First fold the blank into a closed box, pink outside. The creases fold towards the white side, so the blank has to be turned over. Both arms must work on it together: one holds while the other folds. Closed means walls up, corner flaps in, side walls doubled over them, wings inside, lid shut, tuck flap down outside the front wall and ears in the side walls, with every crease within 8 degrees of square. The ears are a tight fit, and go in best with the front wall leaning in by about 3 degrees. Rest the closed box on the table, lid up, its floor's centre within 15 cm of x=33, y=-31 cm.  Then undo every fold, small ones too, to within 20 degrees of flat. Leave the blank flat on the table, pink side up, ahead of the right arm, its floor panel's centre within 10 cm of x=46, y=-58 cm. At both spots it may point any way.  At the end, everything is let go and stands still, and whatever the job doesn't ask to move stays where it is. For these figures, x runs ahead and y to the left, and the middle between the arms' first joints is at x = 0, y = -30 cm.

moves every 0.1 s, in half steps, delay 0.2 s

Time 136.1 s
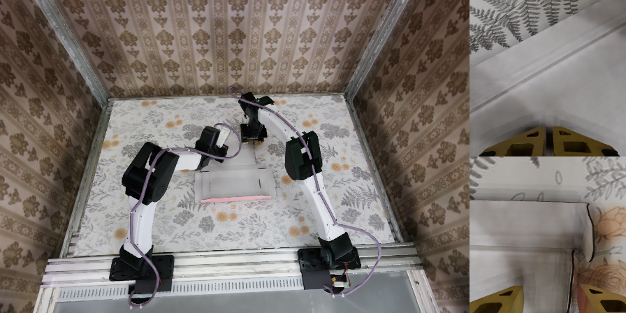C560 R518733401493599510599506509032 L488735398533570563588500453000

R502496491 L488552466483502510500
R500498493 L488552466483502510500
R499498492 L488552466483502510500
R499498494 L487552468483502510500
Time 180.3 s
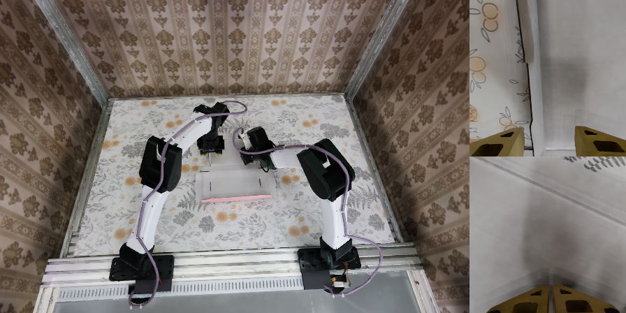C560 R512735392464574556584501554000 L477730385498600503600502505027

R518550473483500490500 L493538482487500508493
R516550472483500490500 L496524485491500506493
R518550473483500490500 L499510492
R518550473483500490500
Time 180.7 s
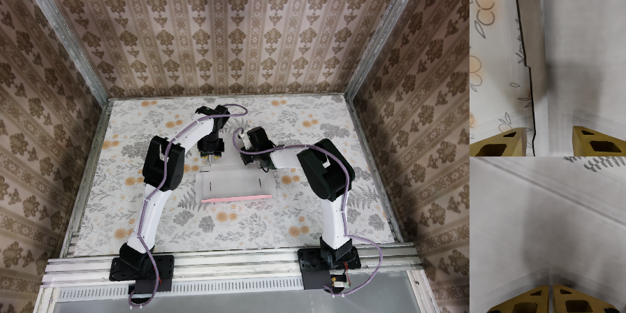C560 R512735392464574556584501554000 L476735383494600498600506505021

R518550473483500490500
R518550473483500490500
R518550473483500490500
R518550473483500490500
R518550473483500490500
R516550472483500490500
R518550473483500490500
R518550473483500490500
R516550472483500490500
R518550473484500488500
R518550473483500490500 L499498502500500500480
R518550473483500490500 L500498503500500500480
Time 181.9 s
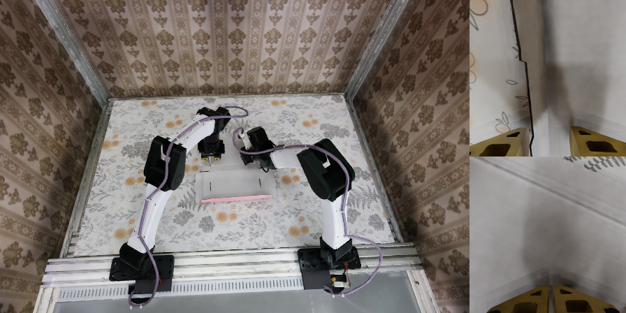C560 R512735392464574556584501554000 L477735383493600497600507505021

R518550473483500490500 L500498503500500500494
R519550472483500490500
R519550472483500490500
R519550472483500490500
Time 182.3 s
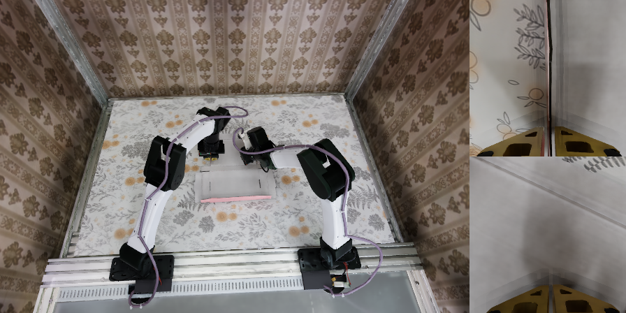C560 R512735392463574556584501554000 L476735383493600497600507505002

R516550472483500490500
R517550470483500490500
R519550472483500490500
R519550472483500490500
R519550472483500490500
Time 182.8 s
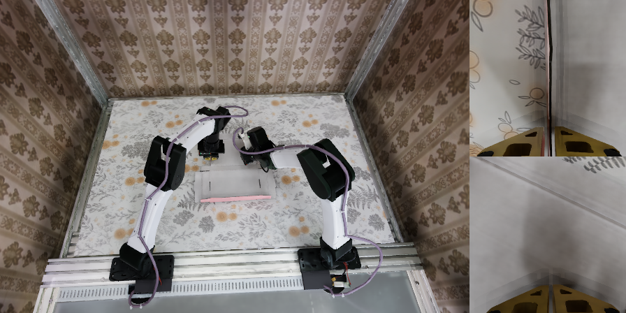C560 R512735392463574556584501554000 L476735383492600497600508505002

R517550470483500490500
R519550472483500490500
R519550472483500490500
R519550472483500490500
R519550472483500490500
R517550470483500490500
R517550470483500490500
R519550472483500490500
R519550472483500490500
R519550472483500490500
R519550472483500490500
R517550470483500490500
R519550472483500490500
R509516484483500490500
R500482500483500490500
R504462465487496490500
R504444428494492495500
R501444403502486501500
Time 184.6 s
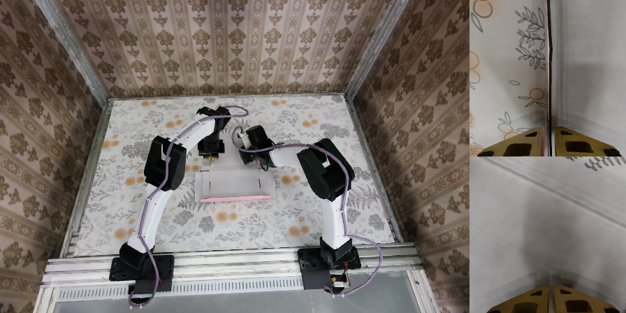C560 R512735391466578553584501554000 L476735383492600498600508505002

R492446398508482506500
R484446445513488510500
R476444459518488513500
R472446454518486516500
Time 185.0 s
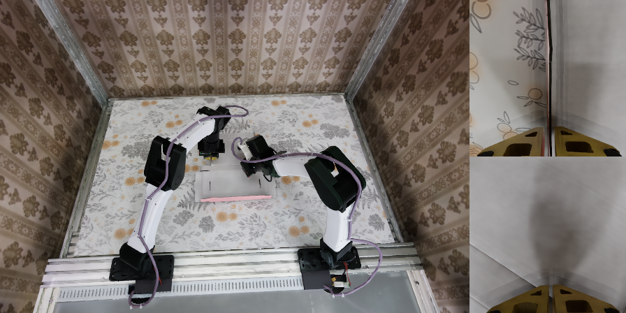C560 R513735374464581546580501560000 L477735383493600497600507505002

R477448460516488515500
R473450452516486515500
R470448450518486516500
R473446462518488516500
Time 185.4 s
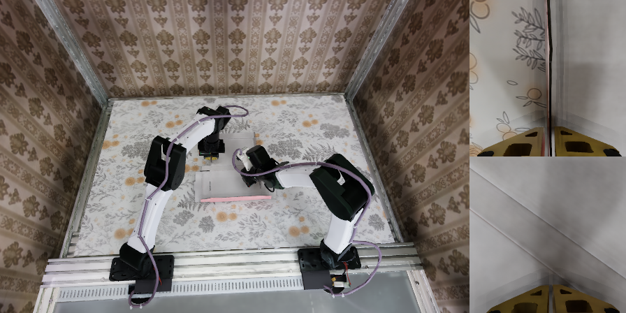C560 R511734366460579546576501565000 L477735383493600497600507504002

R472458474516490515500
R473468489514492515500
R476468499514496515500
R479466502512496511500
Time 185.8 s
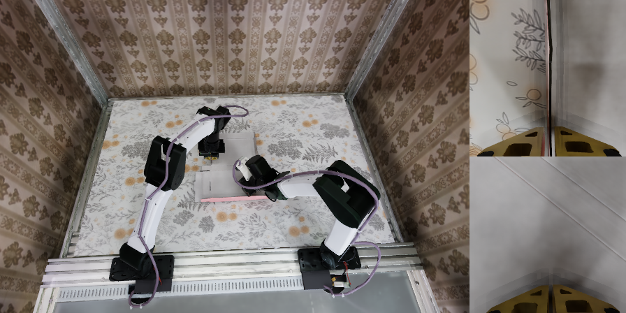C560 R509735357455577545571500570000 L477735383493600498600507504002

R487480500508498509500
R494494501508500509500
R500504500508500509500
R502512497505500506500
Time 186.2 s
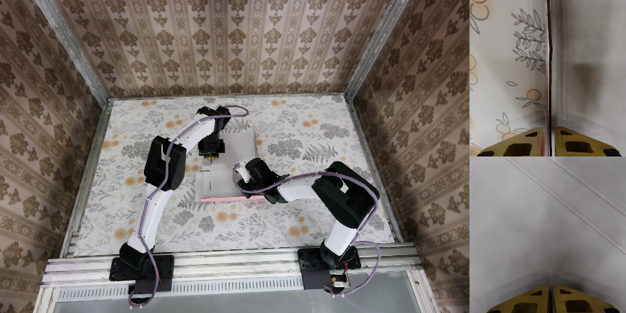C560 R508735356452575547570500571000 L477735383493600498600507504002

R504518495
R504516495
R506520492
R510526490
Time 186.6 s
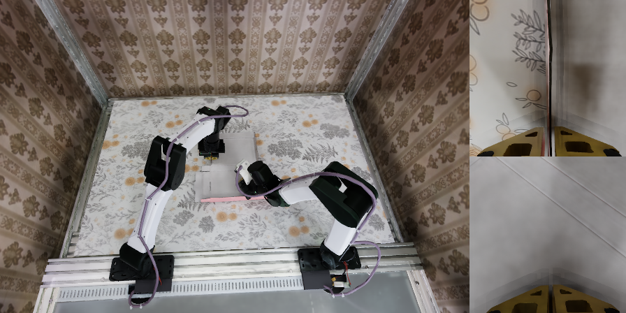C560 R508735357450571549570500571000 L477735383493600498600507504002

R514532485495500496500
R515536484494500495500
R519542482490500493500
R520542480490500490500
